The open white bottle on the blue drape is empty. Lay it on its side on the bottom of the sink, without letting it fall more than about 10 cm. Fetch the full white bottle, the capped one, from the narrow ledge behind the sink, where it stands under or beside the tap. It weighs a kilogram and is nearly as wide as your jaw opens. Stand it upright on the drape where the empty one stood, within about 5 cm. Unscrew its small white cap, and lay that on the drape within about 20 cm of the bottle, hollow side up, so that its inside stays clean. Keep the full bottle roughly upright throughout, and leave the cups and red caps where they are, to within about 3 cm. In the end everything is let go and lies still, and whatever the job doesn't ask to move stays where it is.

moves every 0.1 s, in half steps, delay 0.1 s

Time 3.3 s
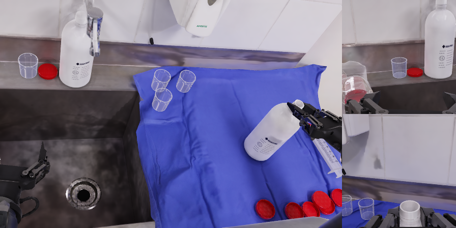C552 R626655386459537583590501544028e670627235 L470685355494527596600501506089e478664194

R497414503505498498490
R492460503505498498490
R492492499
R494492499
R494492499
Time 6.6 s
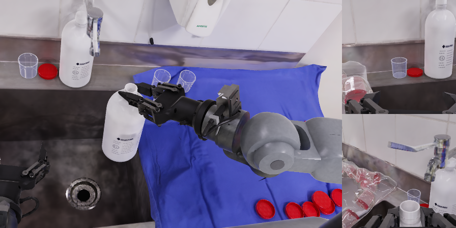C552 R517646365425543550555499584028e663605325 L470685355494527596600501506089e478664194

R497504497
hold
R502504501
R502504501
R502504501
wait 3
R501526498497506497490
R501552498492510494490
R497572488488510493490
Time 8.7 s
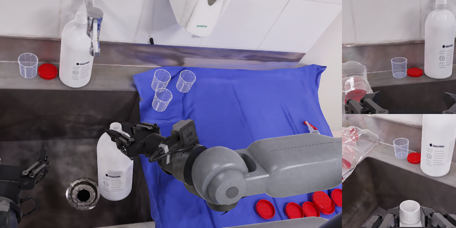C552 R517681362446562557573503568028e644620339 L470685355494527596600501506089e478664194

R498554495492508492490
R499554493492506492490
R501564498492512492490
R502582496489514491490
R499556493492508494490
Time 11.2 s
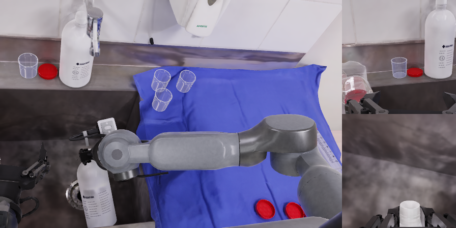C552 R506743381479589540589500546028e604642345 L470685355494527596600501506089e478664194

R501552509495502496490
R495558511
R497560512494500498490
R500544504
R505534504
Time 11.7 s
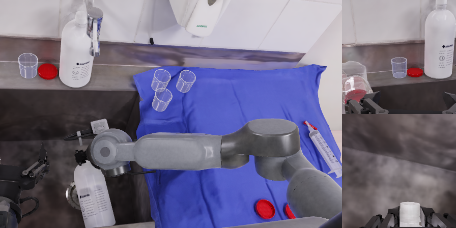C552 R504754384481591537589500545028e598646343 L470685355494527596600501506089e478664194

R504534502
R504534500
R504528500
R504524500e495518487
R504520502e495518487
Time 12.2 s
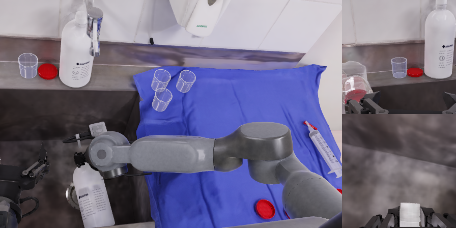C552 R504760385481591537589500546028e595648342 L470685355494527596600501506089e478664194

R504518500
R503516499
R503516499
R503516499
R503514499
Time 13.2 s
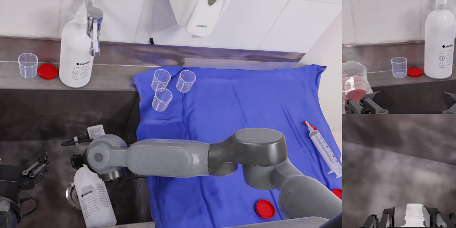C552 R503763385481591537589500546039e593650340 L470685355494527596600501506089e478664194

R506504501
R504502502
hold
hold
hold
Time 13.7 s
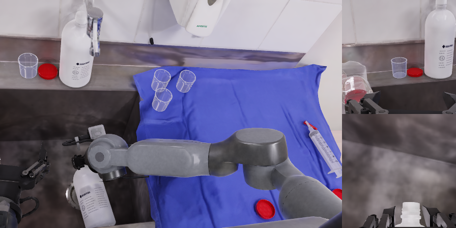C552 R504763385481591537589500546039e595649340 L470685355494527596600501506089e478664194

hold
R503474499502500501500
R506448496506500502500
R504408495508498506500
R507386494508498506500
R510374496510498507500
R512372497510498507500
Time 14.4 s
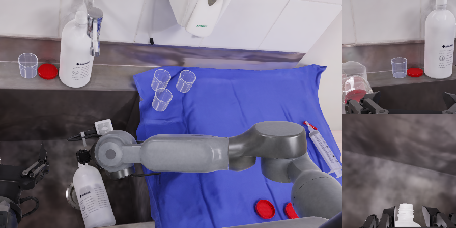C552 R507743383479588542589499546039e605644343 L470685355494527596600501506089e478664194

R521376492512498507540
R525376493513498510540
R535380489514496508539
R543380492516498509520
R548382490516498509509
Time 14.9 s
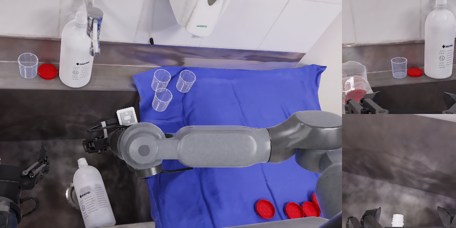C552 R515715380473582551588499548086e622634345 L470685355494527596600501506089e478664194

R553388488516498509500
R555388489517498512500
R557388488517498512500
R561388489518498510500
R561386489518498510500
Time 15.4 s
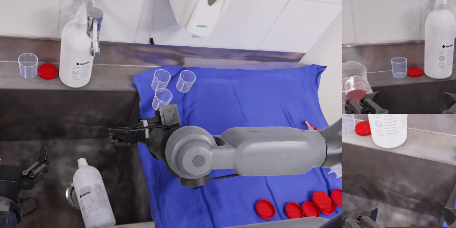C552 R528689377466572561587500550088e640624341 L470685355494527596600501506089e478664194

R537430494511500505500
R515472500
R501494498
R499494497
R499494497
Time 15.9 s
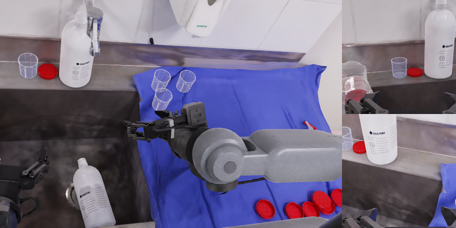C552 R533681376464568564587499549088e648620337 L470685355494527596600501506089e478664194

R499494497
R498496499
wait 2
R505498504e506498496
R521498513504502502500e518490488
R545498528508508501500e534482477
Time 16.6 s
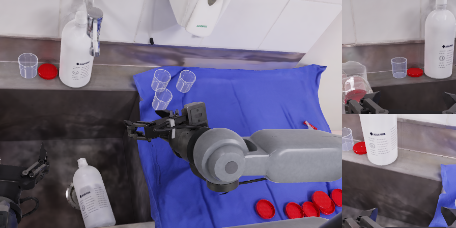C552 R534680377464567565587499549088e651618335 L470685355494527596600501506089e478664194

R573500538509512499500e548474464
R595498547511514500500e563464449
R621492554514516502500e577456433
R639490552516518503500e582452415
R656484547519518502500e582450398
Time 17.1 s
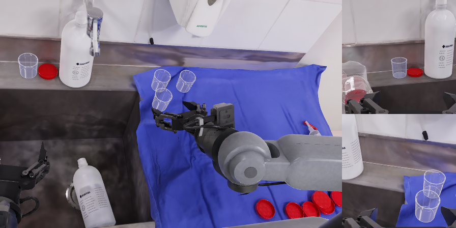C552 R556678389470557576592496539088e664611321 L470685355494527596600501506089e478664194

R665478536519518502500e578450383
R671472523521520502500e572452367
R669466507521520502500e562458355
R664466487521518502500e550462341
R655468468520516504500e536466333
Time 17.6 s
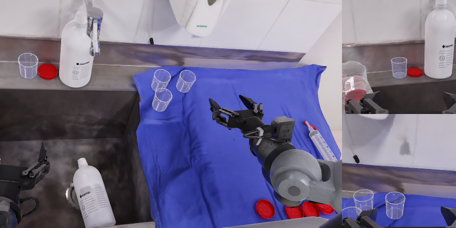C552 R593668394479538590596493526088e679601290 L470685355494527596600501506089e478664194

R641472449517514505500e521476324
R623462441521514507500e504490323
R604460434521512507500e488496330
R583468427518512508500e474502337
R566468426518510508500e461510346
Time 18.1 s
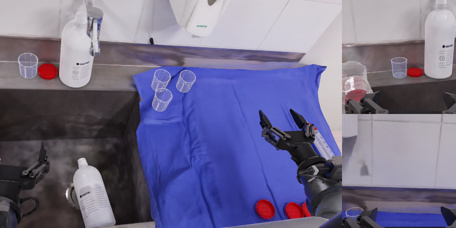C552 R618659379484520597598494518088e680597252 L470685355494527596600501506089e478664194

R545472426516508509500e451514360
R532474429514508508500e447516375
R518476438514506508500e445518394
R511480448514506508500e449520415
R505484457511504505500e455516433
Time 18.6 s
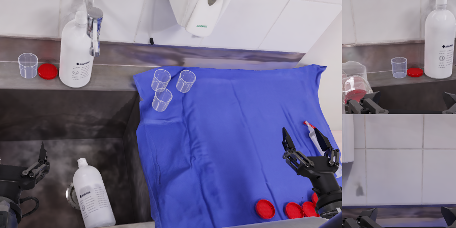C552 R623653363486505599599497514088e670600224 L470685355494527596600501506089e478664194

R501488468507502503500e465512450
R502492481505502504500e478508471
R501498492e490504487
hold
hold
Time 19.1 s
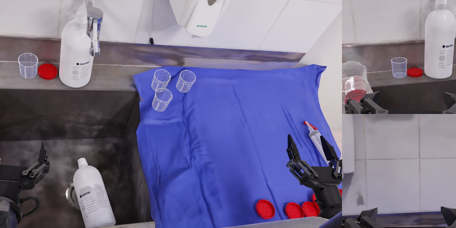C552 R623651359487501599599499513088e664602216 L470685355494527596600501506089e478664195

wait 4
L505498509503500499500e495504507
L520492530506502496500e484516523
L540486558512506492500e469530548
L556480583515510489500e454538572
L570482597518510488500e440542594
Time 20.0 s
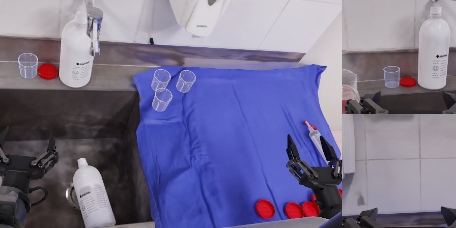C552 R622651359487501599599499513088e664602216 L477682365499520598600496502089e472668204

L575480606517512490500e431538612
L578488607514512493500e424528622
L565490604512510497500e420516631
L552502596508508501500e421500629
L530510589504504506500e423486624
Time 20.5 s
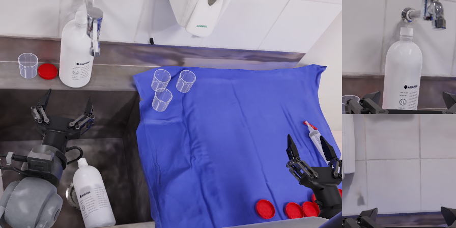C552 R622651359487501599599499513088e664602216 L493678391507507600599490494089e455674232

L509514580503500508500e430476614
L488516569502498510500e440468596
L474518556502496512500e450466577
L469512541500494511500e463472556
L480508526499496506500e479482534
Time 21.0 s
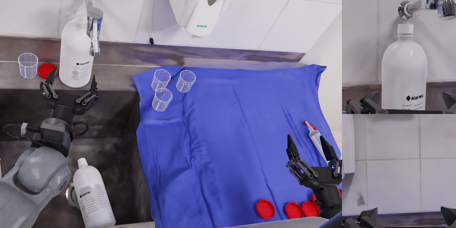C552 R622651359487501599599499513088e664602216 L490680407504505600600497496089e441668253

L493504512e492492514
L497504503
hold
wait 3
L501500529
L503500560
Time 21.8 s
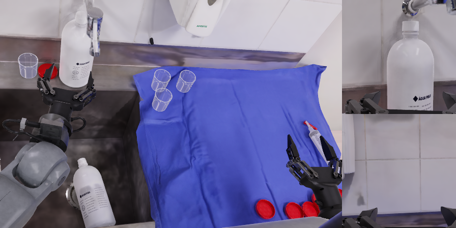C552 R622651359487501599599499513088e664602216 L489681410503505600600498497089e440667259

L502498566
L501502559
L501504555
L502502551
L501504533
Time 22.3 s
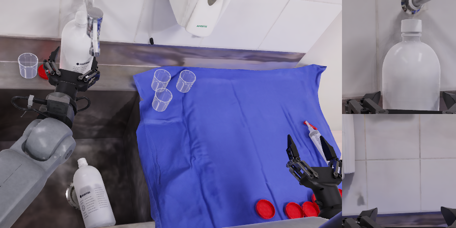C552 R622651359487501599599499513088e664602216 L490680425503505600600498497089e445668269

L502504527
L502504527
L502500527
L501502522
L503504514
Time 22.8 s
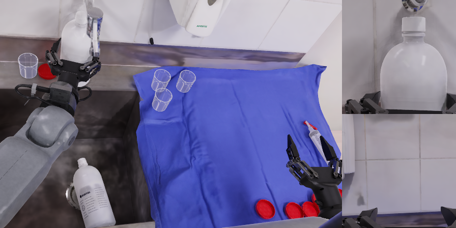C552 R622651359487501599599499513088e664602216 L490680431503505600600498497089e447668275

L501502507500500500460
L504502502500500500460
L500500500500500500460
L500500500499500502460
L500500500500500500460
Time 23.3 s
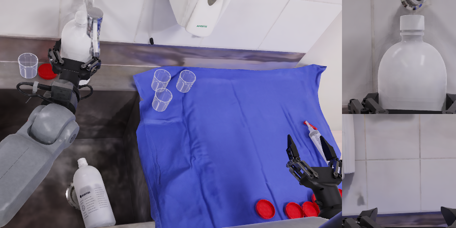C552 R622651359487501599599499513088e664602216 L491681432503505600600498497084e448668276

L499488497
L500474496
L500476496
L501476498
L502476501
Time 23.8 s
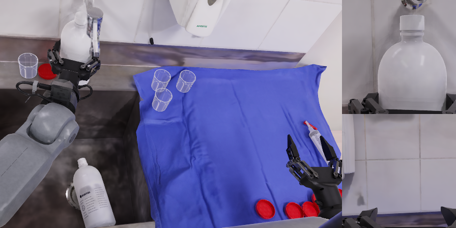C552 R622651359487501599599499513088e664602216 L490681431503507600600499497084e447668275

L501476503
L501476503
L501476503
L501478503
L501480503
L501486503
L501488503
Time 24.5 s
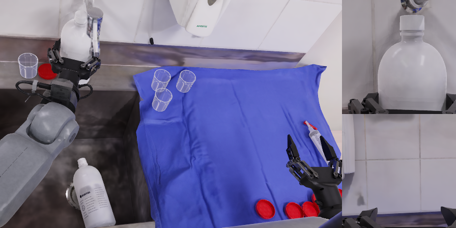C552 R622651359487501599599499513088e664602216 L490679431503506600600498497084e447668275

L501492503
L501492503
L502494501
L500496500
hold
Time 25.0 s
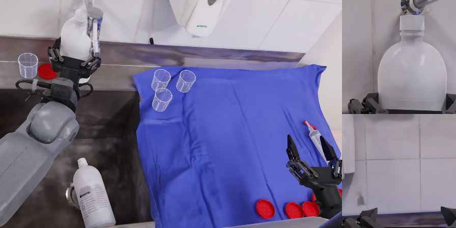C552 R622651359487501599599499513088e664602216 L490678431503506600600498497084e447668275

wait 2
L520500493499502502490
L540500487499504502490
L565502475498508499490
L577504468498508499490
L565504469498508499490
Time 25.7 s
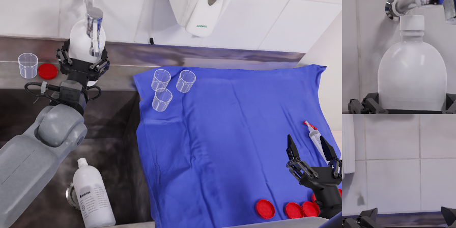C552 R622651359487501599599499513088e664602216 L500676428506505600600499494084e448669275

L560506460498510499490
L553506451497512501490
L554508449497512501490
L552506444497512501490
L552504439497514501490
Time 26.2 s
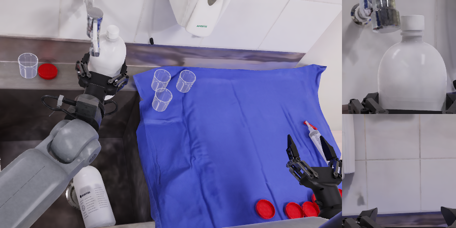C552 R622651359487501599599499513088e664602216 L513675417515505599599498485084e447670270

L552506435497516501490
L537506455498512499490
L537506453498510499490
L541504444500512500490
L554502434498516499490
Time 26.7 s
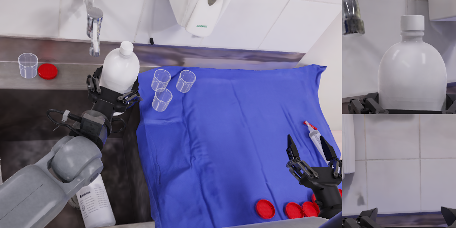C552 R622651359487501599599499513088e664602216 L522675405525505597597499475084e444669265

L539504454498512499490
L542504462497512501490
L555508458497514501490
L569508449497518501490
L548508464498512499490
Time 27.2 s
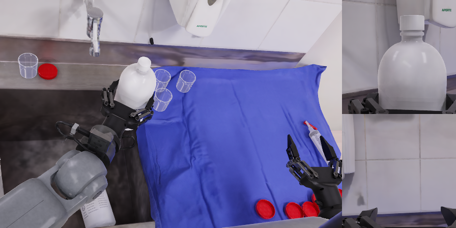C552 R622651359487501599599499513088e664602216 L534674395537505593593499463084e443669262

L549508473498510499490
L563508475497512501490
L581506467497516501490
L555504478498512499490
L552502485498510499490
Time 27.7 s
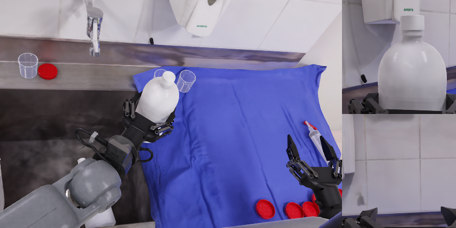C552 R622651359487501599599499513088e664602216 L548674389546505589589499454084e445670264

L565506486498512499490
L581508482498516499490
L553514488497510501490
L551514493497508503490
L563512494497510501490
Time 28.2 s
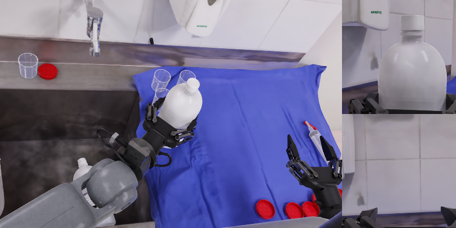C552 R622651359487501599599499513088e664602216 L561673387553505585585499447084e450672268

L582508491498514499490
L555510493497510501490
L552514496497510501490
L564514499497510501490
L582512496497514501490
